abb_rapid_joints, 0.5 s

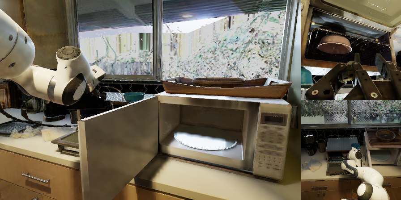R joints 73 -42 -73 -137 -29 165 -20, 613 25 256, 64 41 -65, -55 84 -1, 33. Camera 35 -596 426, 86 48 -18, 49 -87 -1
MoveAbsJ [72.7,-42.0,-73.2,-137.3,-29.3,165.5,-20.2], vmax, fine, tool0;
g_MoveTo 33.3;

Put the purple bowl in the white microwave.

MoveAbsJ [94.6,-41.3,-92.8,-129.2,-28.9,181.2,-26.4], vmax, fine, tool0;
g_MoveTo 32.7;
